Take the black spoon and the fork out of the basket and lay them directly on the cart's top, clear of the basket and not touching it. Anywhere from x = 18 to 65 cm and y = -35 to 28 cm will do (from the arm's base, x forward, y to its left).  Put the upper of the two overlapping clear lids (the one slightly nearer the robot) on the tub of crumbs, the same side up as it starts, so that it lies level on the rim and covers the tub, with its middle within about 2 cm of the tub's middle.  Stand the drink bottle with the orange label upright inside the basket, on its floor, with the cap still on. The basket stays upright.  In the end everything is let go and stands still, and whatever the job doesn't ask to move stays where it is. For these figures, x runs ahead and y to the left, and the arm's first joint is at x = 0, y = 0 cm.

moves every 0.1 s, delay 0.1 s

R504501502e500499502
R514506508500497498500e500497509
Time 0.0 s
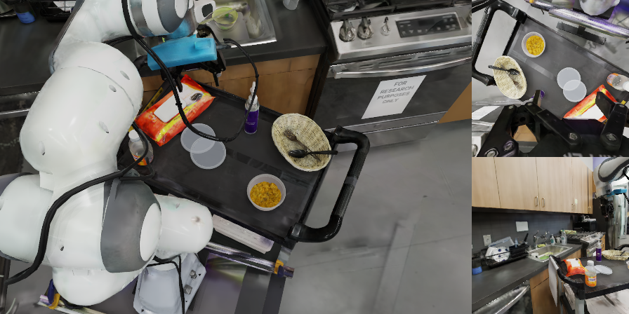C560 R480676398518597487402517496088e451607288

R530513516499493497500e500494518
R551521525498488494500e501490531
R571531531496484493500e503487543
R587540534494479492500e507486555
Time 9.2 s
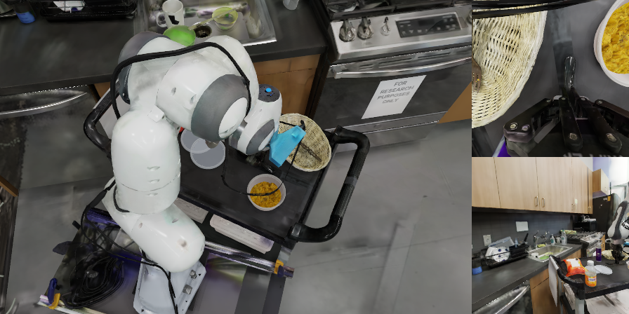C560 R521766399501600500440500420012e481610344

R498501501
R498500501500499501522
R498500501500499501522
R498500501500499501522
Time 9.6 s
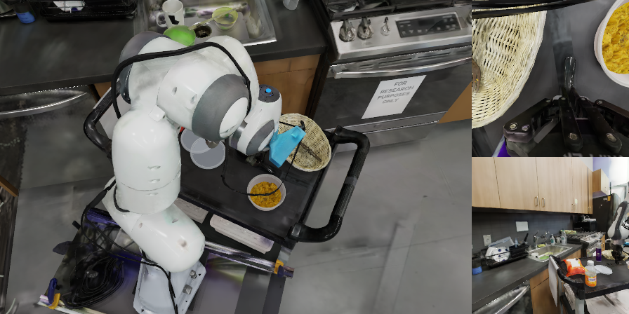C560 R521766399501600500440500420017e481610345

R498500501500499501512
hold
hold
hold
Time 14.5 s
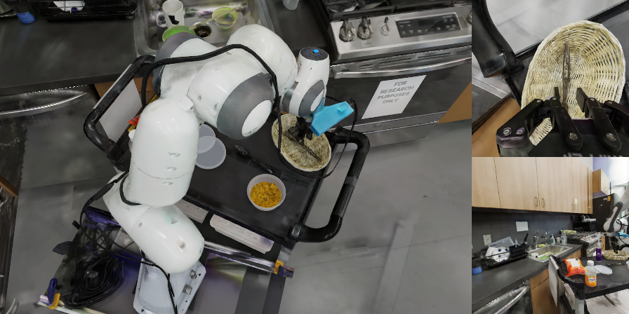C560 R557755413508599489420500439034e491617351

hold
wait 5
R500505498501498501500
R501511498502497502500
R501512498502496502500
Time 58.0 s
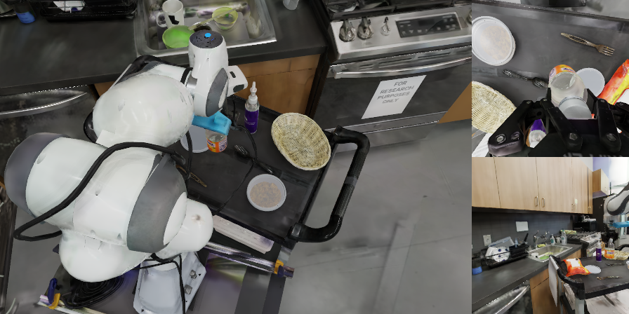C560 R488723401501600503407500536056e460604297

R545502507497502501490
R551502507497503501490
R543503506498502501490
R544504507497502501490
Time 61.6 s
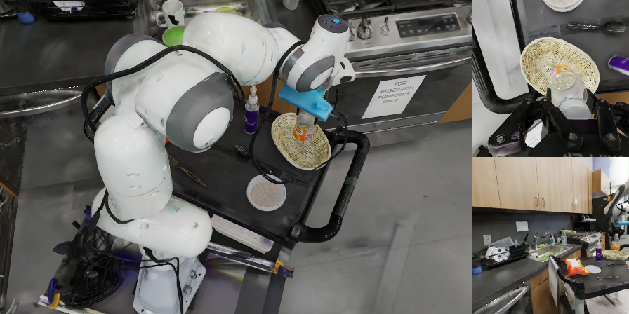C560 R554724413500600501418499557056e476607339

hold
hold
R498498500
R498498500
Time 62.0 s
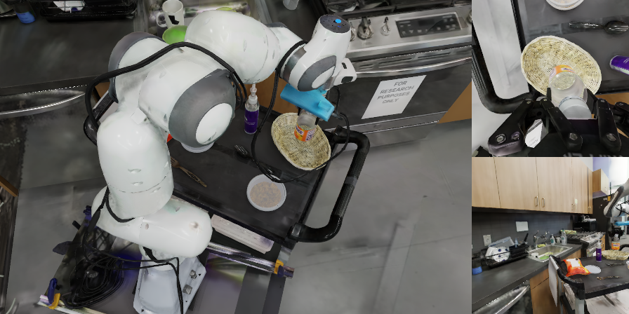C560 R555725414499600500418500557056e476607341

R498498499
R498498499
R498498499
R498498499
R498498499
R496508500
R494518501
R494529501
R497536502
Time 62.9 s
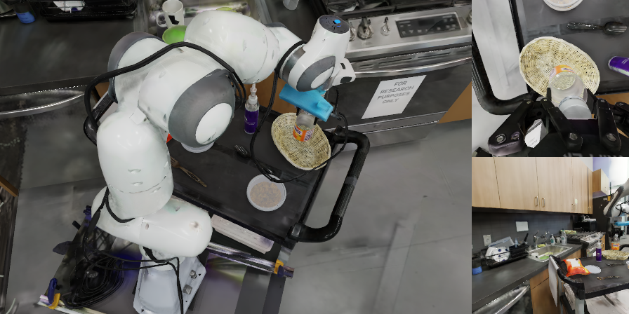C560 R553726414498600500418499557056e476607342

R502536503
R504534504
R505529505501500497490
R505525505501500497490
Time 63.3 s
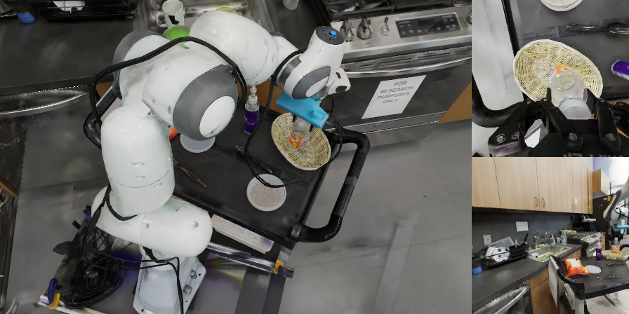C560 R552734413497600499418498557056e477609345

R504522505501500497490
R504518504502500497490
R504517504502500498490
R503516504
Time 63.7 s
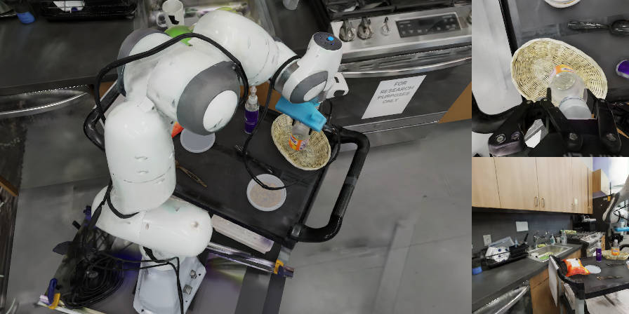C560 R552738413498600499418499558056e478610348

R504517504
R504517503501499497490
R504515503501499497490
R504513503
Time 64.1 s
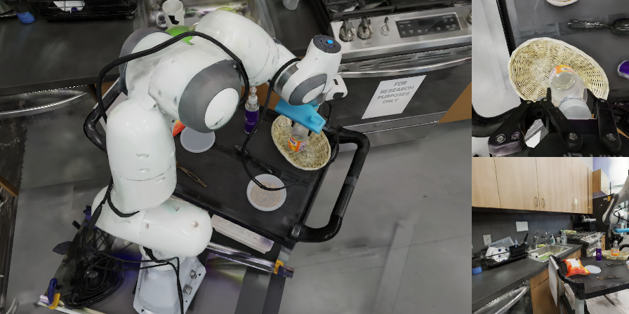C560 R552741414498600499418499558056e478611349

R504510503
R504509503
R504508503
R504508503
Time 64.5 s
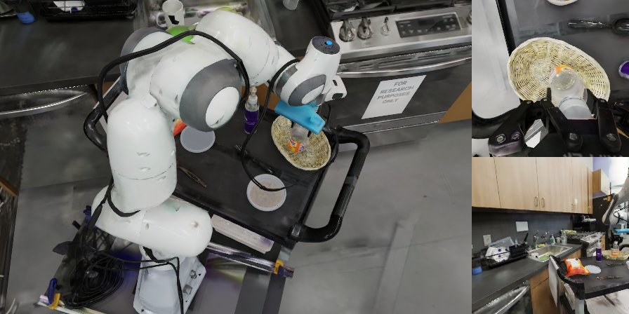C560 R552741414498600499418499558056e479611350

R504508502
R503506500
R502503500
hold
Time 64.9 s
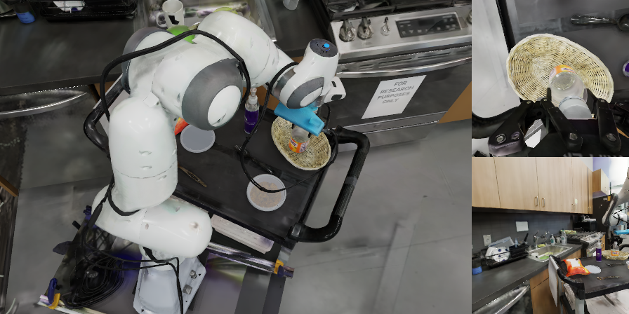C560 R553744414500600500418500557056e479612351

hold
hold
hold
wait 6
R500498500500500500528
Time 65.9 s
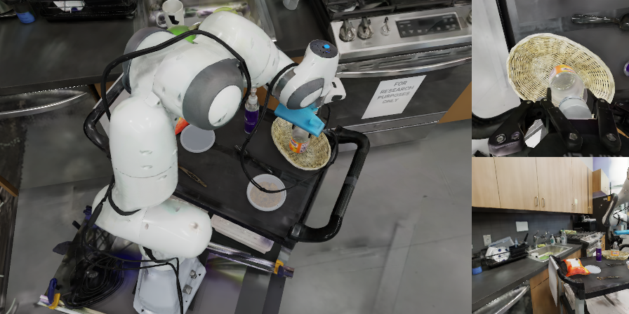C560 R553744414500600500418500557056e479612351

R500498500500500500528
R500499500500500500528
R500500499500500501520
R499500499500500501511
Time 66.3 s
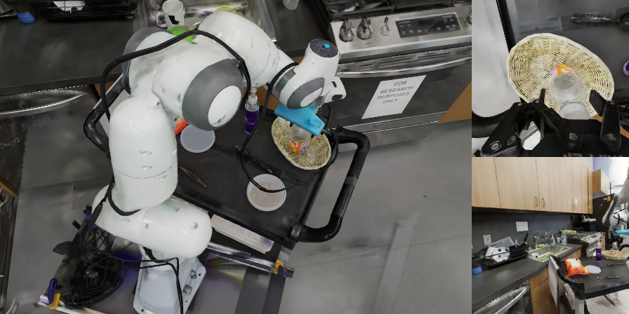C560 R553743415500600500418500557078e479612351

hold
hold
hold
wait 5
R499493499
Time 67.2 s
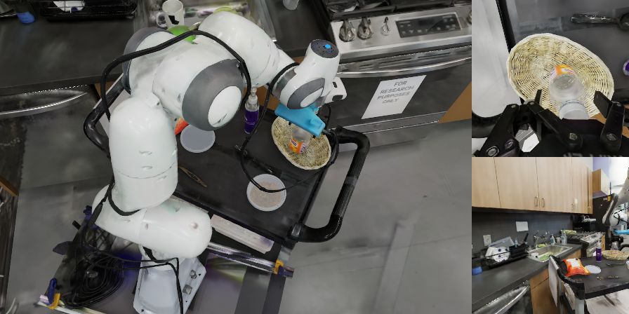C560 R553743414500600500418500557084e479612350

R500485500
R500468500
R501453500
R502444498
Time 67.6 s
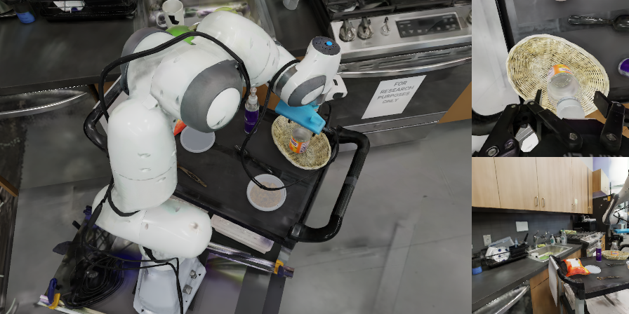C560 R552740415498600501418498557084e479611348

R503440496
R503450494498502497500
R503461494498502497500
R503478495497502497500
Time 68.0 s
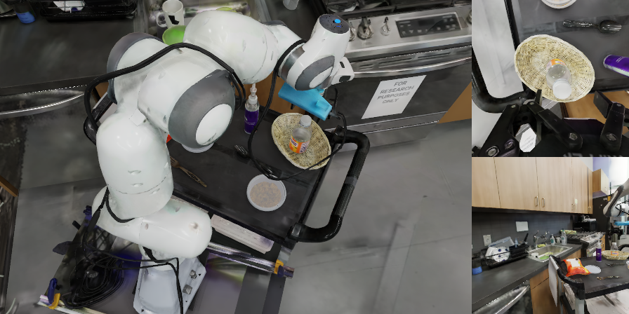C560 R552723416497600503417496556084e476607340

R503491495497502497500
R504499496496502497500
R504502496496502497500
R504502497497501497500
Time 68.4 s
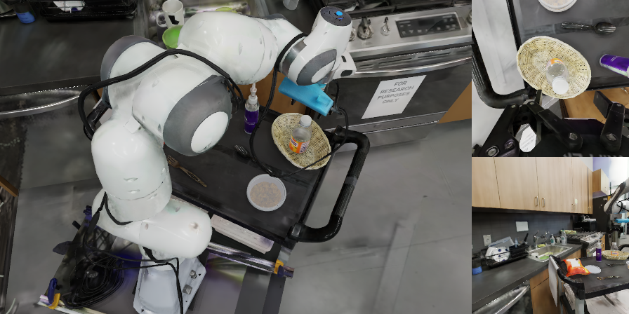C560 R552719415497600503417496556084e475606337

R504502497497501497500
R504501498497501498500
R503501499
R502501500
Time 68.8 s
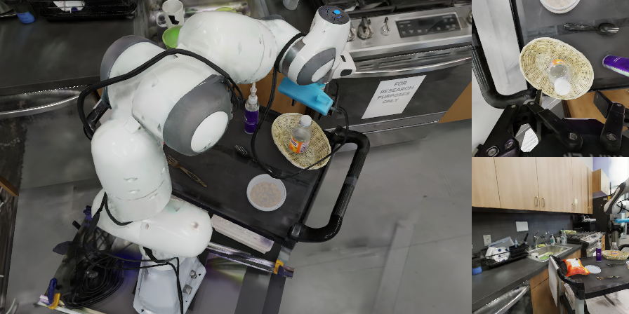C560 R553719414499600501418499557084e475606337

R502501501
R502501501
R502500501
hold
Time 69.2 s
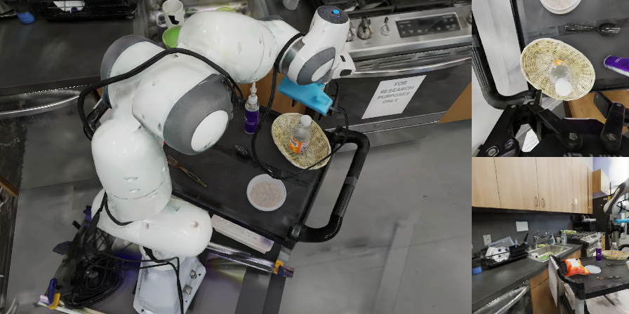C560 R553719414500600500418500557084e475606338

hold
hold
hold
hold
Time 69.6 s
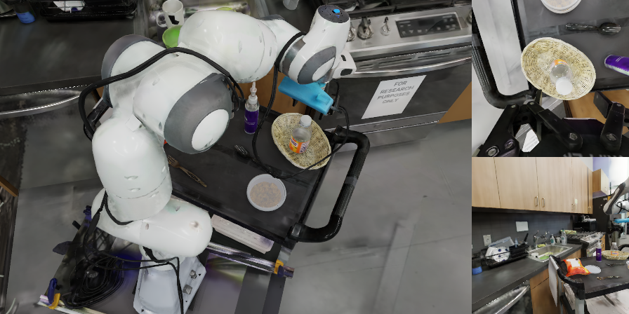C560 R553719414500600500418500557084e475606338

hold
hold
hold
hold
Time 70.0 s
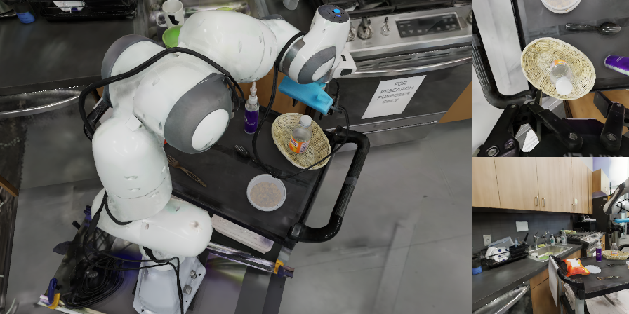C560 R553719414500600500418500557084e475606338

hold
hold
hold
hold
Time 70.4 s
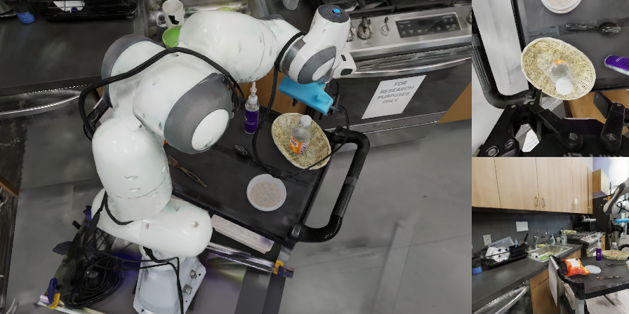C560 R553719414500600500418500557084e475606338

hold
hold
hold
hold
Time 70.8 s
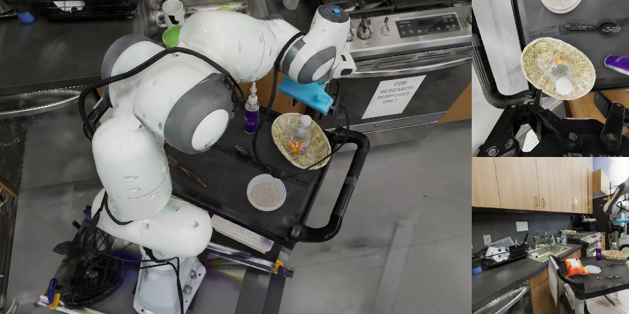C560 R553719414500600500418500557084e475606338

done
